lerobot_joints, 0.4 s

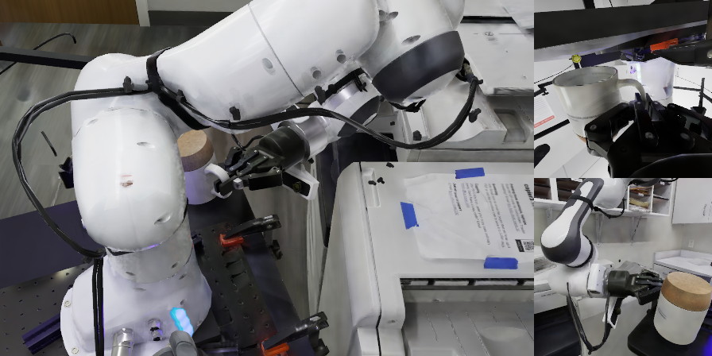R joints -6 61 34 -114 -8 73 -141, 144 152 122, -92 -39 6, 39 -90 20, 10. Camera -11 -460 839, 24 63 -74, 93 -36 0
{"j1.pos": -5.9, "j2.pos": 61.0, "j3.pos": 34.4, "j4.pos": -114.5, "j5.pos": -7.7, "j6.pos": 72.5, "j7.pos": -141.3, "grip.pos": 12}

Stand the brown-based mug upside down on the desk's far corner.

{"j1.pos": -4.3, "j2.pos": 72.3, "j3.pos": 34.0, "j4.pos": -105.5, "j5.pos": -11.1, "j6.pos": 68.6, "j7.pos": -145.5, "grip.pos": 0}
